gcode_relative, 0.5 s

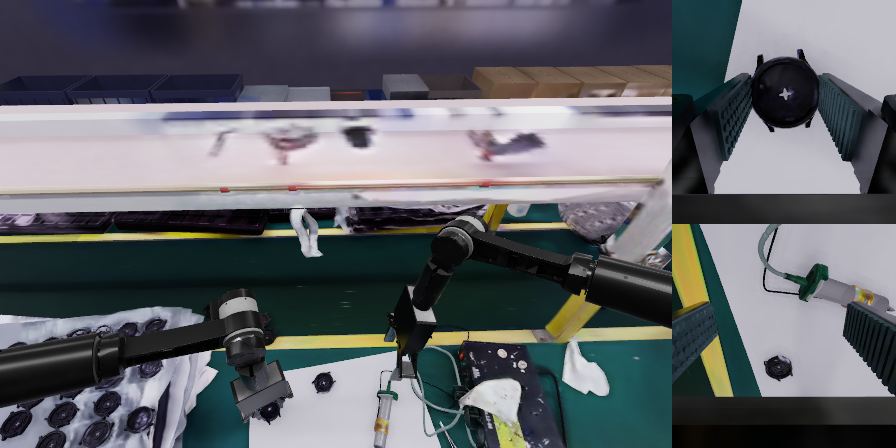R 457 -127 125, -5 17 -98, -100 -4 4, 83. L 385 155 40, 13 6 -99, 46 -89 1, 43. Base. Camera 105 -2 840, 76 0 -65, 0 -100 0

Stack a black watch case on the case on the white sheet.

T1 G91 G1 X0.0 Y0.0 Z0.0 A0.0 B0.0 C0.0 S84.4
T2 G91 G1 X34.0 Y-94.7 Z18.9 A-0.2 B0.4 C-29.0 S29.7
